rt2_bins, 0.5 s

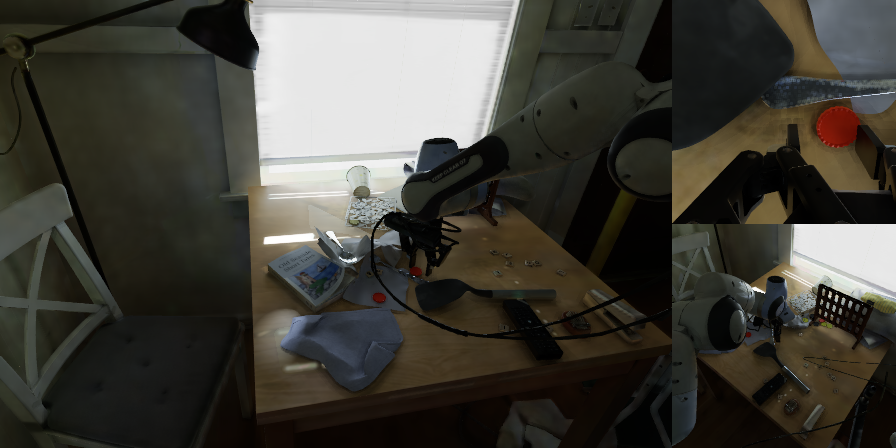R 676 -144 16, -3 -1 -100, 100 3 -3, 47. Camera 282 607 646, 58 -62 -53, -72 -70 3

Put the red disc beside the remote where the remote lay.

0 128 128 128 128 128 128 118
